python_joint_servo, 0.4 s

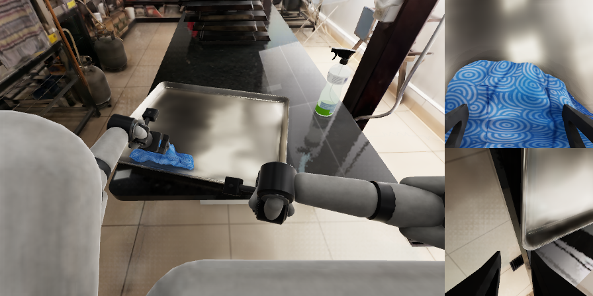R joints -31 33 -73 -124 18 89 20, 404 -59 87, 52 -12 -85, 83 -19 53, 28. L joints -24 27 -12 -71 20 46 -17, 644 309 41, 56 -13 -82, -23 -97 -1, 89. Torso joints 670. Base. Camera 65 60 608, 70 0 -71, 1 -100 0
right.servo_j([-0.546, 0.578, -1.269, -2.158, 0.321, 1.560, 0.341])
right.gripper.move(0.028)
left.servo_j([-0.420, 0.474, -0.203, -1.233, 0.354, 0.799, -0.305])
left.gripper.move(0.089)
torso.move(0.670)
base.move(0.000, 0.000, 0.000)

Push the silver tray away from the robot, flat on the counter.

right.gripper.move(0.027)
left.servo_j([-0.418, 0.468, -0.206, -1.220, 0.347, 0.791, -0.311])
left.gripper.move(0.014)
